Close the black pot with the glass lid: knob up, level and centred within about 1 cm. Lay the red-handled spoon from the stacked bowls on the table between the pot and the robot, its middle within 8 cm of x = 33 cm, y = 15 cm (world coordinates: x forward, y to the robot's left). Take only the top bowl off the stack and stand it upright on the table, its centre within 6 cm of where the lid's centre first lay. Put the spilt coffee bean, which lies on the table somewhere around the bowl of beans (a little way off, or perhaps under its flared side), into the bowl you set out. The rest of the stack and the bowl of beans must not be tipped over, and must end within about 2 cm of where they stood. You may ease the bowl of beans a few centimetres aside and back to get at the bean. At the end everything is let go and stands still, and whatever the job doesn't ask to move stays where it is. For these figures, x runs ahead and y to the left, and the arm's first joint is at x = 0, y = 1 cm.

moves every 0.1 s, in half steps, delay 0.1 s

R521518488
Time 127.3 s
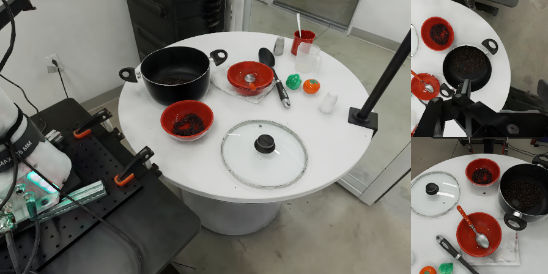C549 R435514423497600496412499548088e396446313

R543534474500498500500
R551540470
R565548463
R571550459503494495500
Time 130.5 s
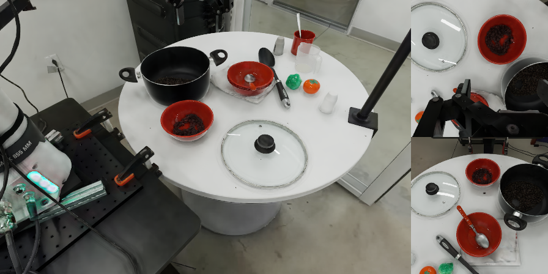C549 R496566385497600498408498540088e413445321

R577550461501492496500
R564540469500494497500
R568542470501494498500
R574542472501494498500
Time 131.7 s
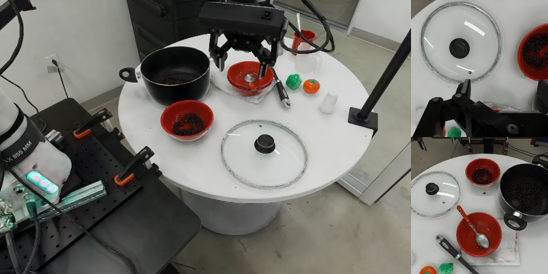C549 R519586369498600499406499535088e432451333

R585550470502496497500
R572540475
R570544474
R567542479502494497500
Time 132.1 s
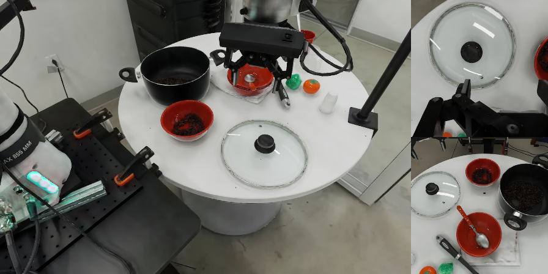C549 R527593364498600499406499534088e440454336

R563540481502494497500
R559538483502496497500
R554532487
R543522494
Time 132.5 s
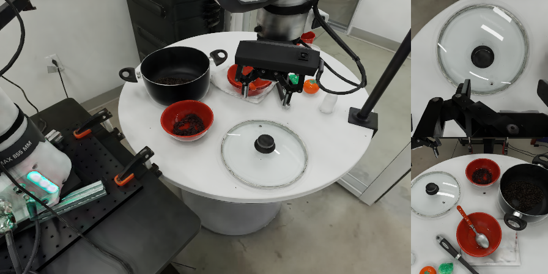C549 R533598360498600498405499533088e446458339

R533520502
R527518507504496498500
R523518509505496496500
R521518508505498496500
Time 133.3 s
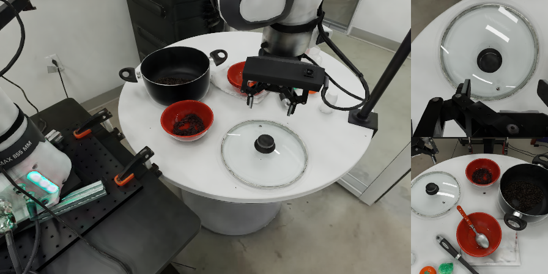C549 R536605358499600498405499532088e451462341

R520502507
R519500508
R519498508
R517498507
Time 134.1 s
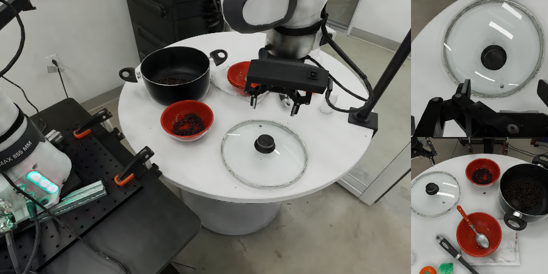C549 R539605359500600500405500532088e453463340

hold
hold
hold
R500528500500500500470
R498558499500500500470
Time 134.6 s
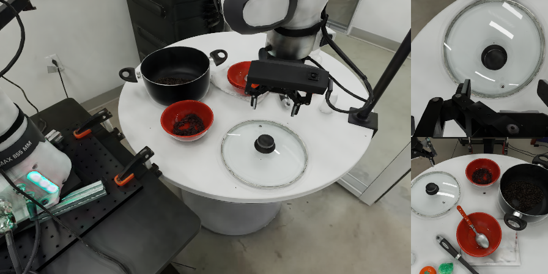C549 R539606359500600500405500532087e454464341

R498572499499500502472
R498590496499500502482
R501594498499500502491
R506588499
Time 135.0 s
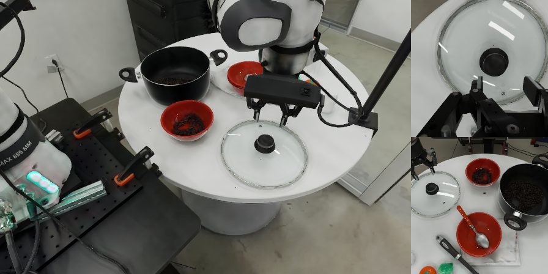C549 R538615359500600500405500532058e458468342

R507576500
R507562500
R507548500
R506538502
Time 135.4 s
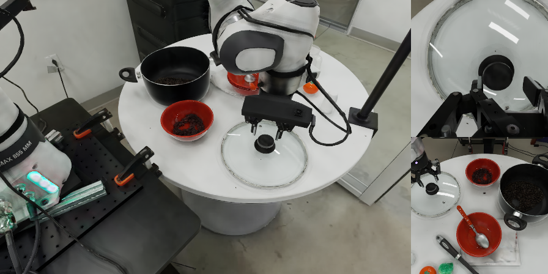C549 R538627359499600500405499532057e464475344

R506530502
R506522502
R504520501
R504518501
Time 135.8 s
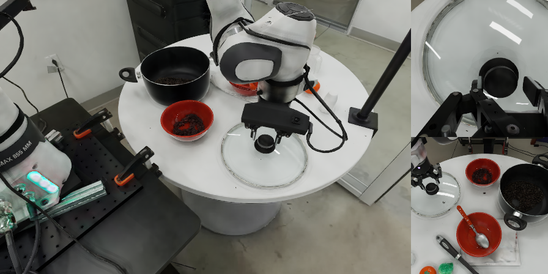C549 R538632359499600500405499532057e467478345

R503520500
R503520500
R503516500
R503510500
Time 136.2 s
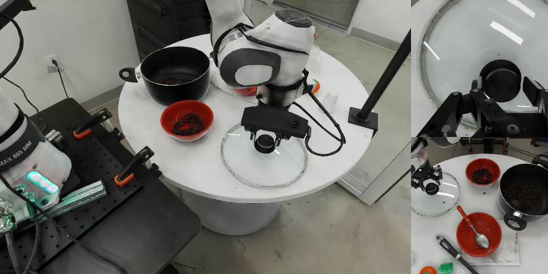C549 R538634359499600500405499532057e468480345

R503504500
hold
hold
R502498501500498500460
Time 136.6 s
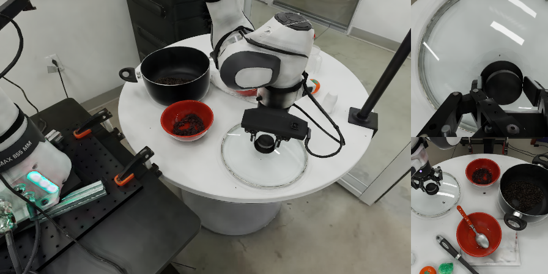C549 R538635359499600500405499532057e469481345

R500500500500500500460
R500500500500500500460
R498500499500500500460
R498500499500500500460
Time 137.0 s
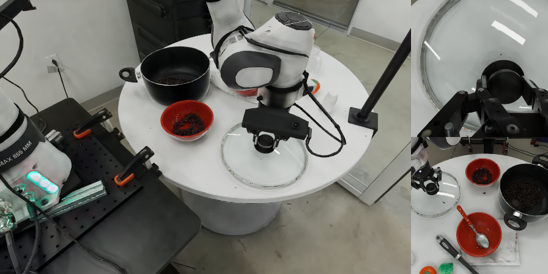C549 R539635359500600500405500531046e469481345

R498500499500500500460
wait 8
R498462499
R498424499
R494376505
R487334508
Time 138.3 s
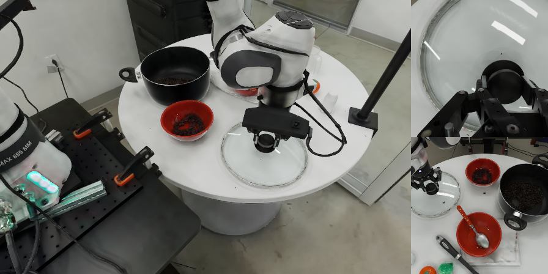C549 R539634359500600501405500531046e468479345

R482350504
R458348521
R433356539
R417384554494502501490
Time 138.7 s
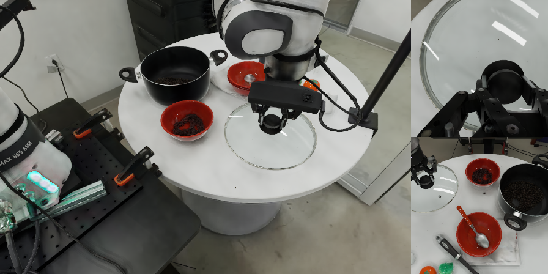C549 R540616362500600502405500530046e460470343

R410404564
R408424564
R427444541496504502490
R432454537494504501490
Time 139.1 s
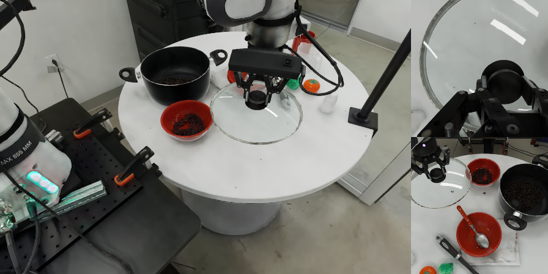C549 R530606374500600502404499530046e450462343

R436460538494504501490
R432462547496504499490
R441462542
R438462546
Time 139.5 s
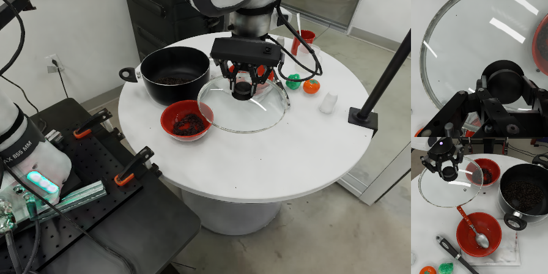C549 R521605381499600501405499530046e445460345

R436462552
R431462559
R442462547
R440462550
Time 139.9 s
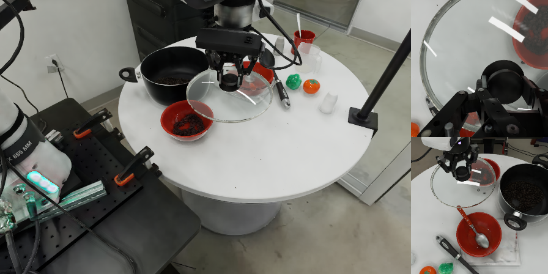C549 R513604390499600501405498530046e442458347

R440462553
R434464559
R445464547
R442466550
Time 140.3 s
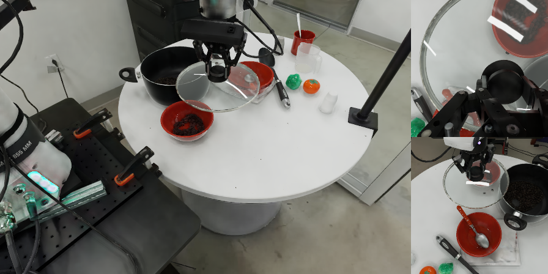C549 R505603399499600501405498530046e438457348

R441464552
R434464559
R445464547
R442464550
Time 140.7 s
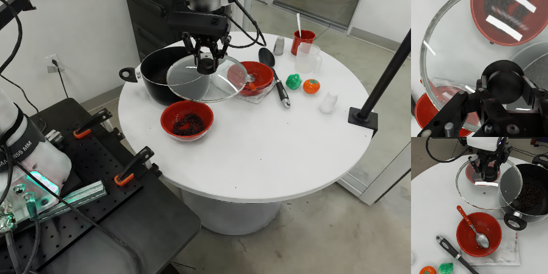C549 R497602408499600501405498530046e436457350

R442464550
R438464556
R450466546
R447464551
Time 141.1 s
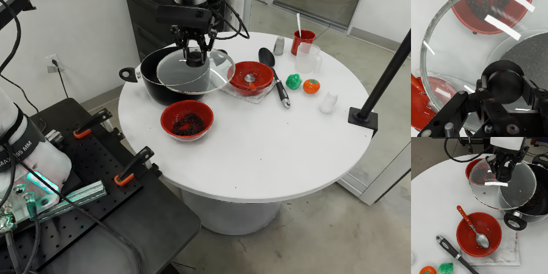C549 R488602417499600501405498530046e433457352

R448464556
R445462564
R456464552
R456472552
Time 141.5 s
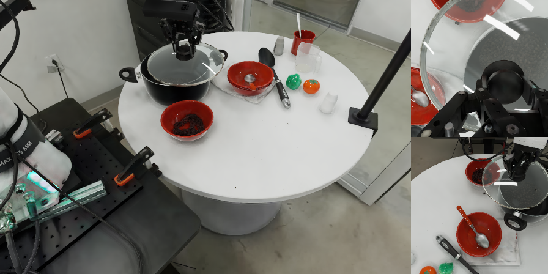C549 R480601425499600502405498530046e430457354

R461480548497504498490
R465486546495504497490
R469490544494504498490
R475490539494504498490
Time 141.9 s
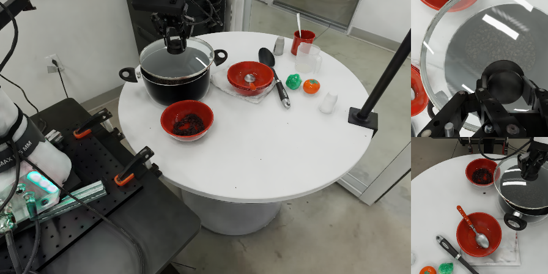C549 R473600432499600502405498530046e428457356

R488488528495504497490
R497494518495504497490
R502498511495502497490
R504502508495502497490
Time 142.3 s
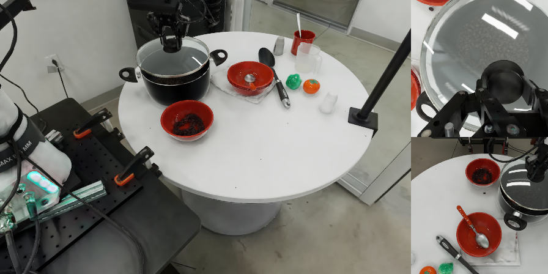C549 R470601436498600502405498530046e428458359

R503504510495502497490
R503504510
R504502512
R504498512499504494490
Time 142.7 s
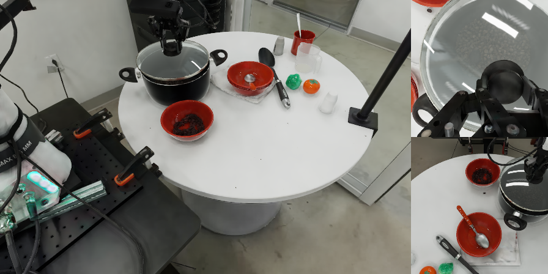C549 R469604435497600500405497530046e429460360

R505492513499504494490
R505488513500502493490
R505484513499502494490
R505484513499502494490
